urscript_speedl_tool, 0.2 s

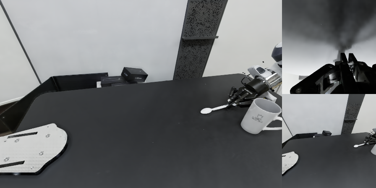R 426 439 488, -75 63 -20, 25 -1 -97, 10. Camera 463, 1 61 79, 100 -2 0

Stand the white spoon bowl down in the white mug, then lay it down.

speedl(in_tool([0.000, 0.002, 0.002, 0.00, 0.00, 0.00]), a=5)
rq_move(255)
